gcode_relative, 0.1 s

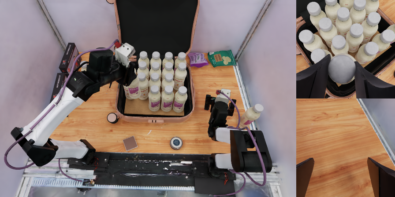R 339 -349 92, 92 -32 -24, -27 -94 20, 87. L 295 102 350, 74 -52 -43, -58 -82 -1, 39. Camera -189 -25 961, 51 6 -86, 10 -100 -2

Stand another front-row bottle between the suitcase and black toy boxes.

T2 G91 G1 X6.4 Y24.6 Z5.5 A0.2 B0.4 C3.8 S23.5
